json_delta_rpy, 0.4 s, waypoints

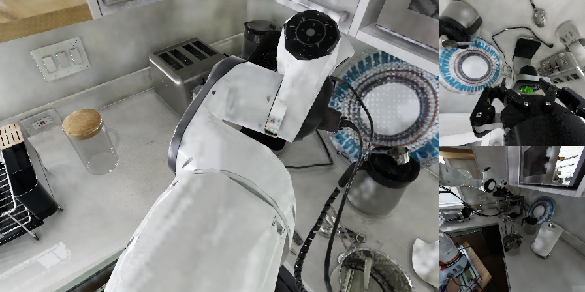R 682 -39 377, 67 1 -74, -6 100 -4, 87. Camera 92 -54 802, 62 23 -75, 35 -94 0

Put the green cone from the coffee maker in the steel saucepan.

{"arm": {"position": {"x": 73.8, "y": 60.0, "z": 36.1}, "rotation": {"roll": 3.5, "pitch": -15.7, "yaw": -0.8}}}
